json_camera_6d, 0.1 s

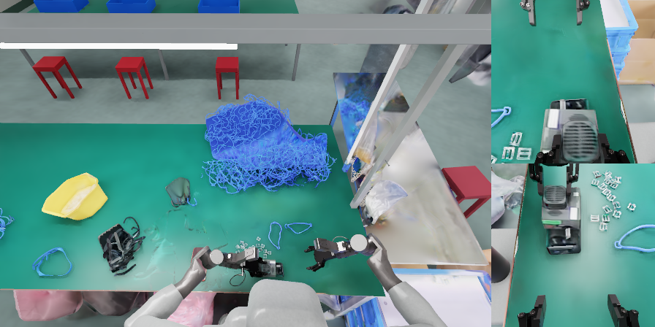R 284 435 1122, -69 45 56, 1 -77 64, 69. L 84 477 1126, 85 35 40, -1 76 -64, 41. Camera 1249, 0 -64 -77
{"right": {"position": [0.284, 0.435, 1.122], "rotation": [-0.721, -0.451, -0.526, 0.014, -0.768, 0.640], "gripper": 0.069}, "left": {"position": [0.084, 0.477, 1.126], "rotation": [0.527, -0.542, -0.654, -0.013, 0.765, -0.644], "gripper": 0.041}}

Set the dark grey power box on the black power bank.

{"right": {"position": [0.284, 0.435, 1.122], "rotation": [-0.721, -0.451, -0.526, 0.014, -0.769, 0.640], "gripper": 0.070}, "left": {"position": [0.085, 0.478, 1.128], "rotation": [0.526, -0.543, -0.655, -0.014, 0.764, -0.645], "gripper": 0.025}}
